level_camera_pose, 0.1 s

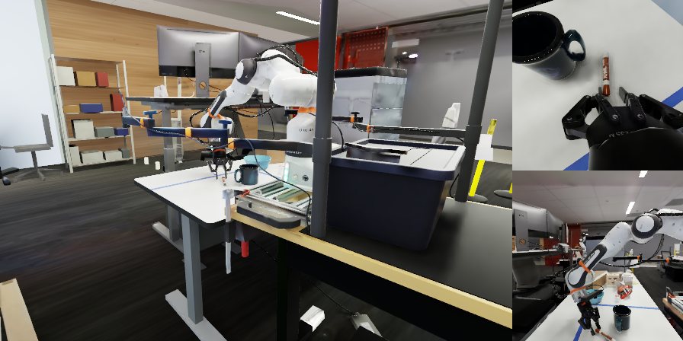R -184 412 1450, 13 80 -58, -97 -1 -22, 45. Camera 430, 0 25 97, 100 0 0
R454603612513580442403499478045

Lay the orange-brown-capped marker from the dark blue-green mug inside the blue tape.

R454603613513580442403500478044
